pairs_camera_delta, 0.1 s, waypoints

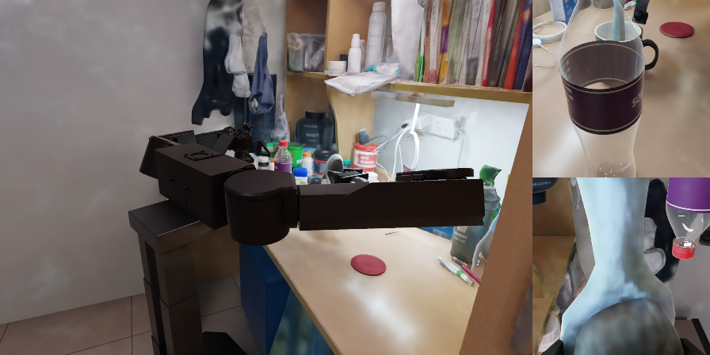R 233 -15 1058, -39 -43 81, -92 16 -36, 53. L -24 -81 1268, 74 46 -48, -64 27 -72, 99. Base. Camera 540, 0 -94 -34

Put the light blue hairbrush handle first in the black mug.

R: position x=+4 y=+17 z=+6 rotation rx=+0.1 ry=-0.6 rz=+0.4 grip=-41 | L: position x=+1 y=+0 z=+0 rotation rx=-0.1 ry=+0.4 rz=+0.1 | base forward=-1 left=+0 turn_left=+0.0
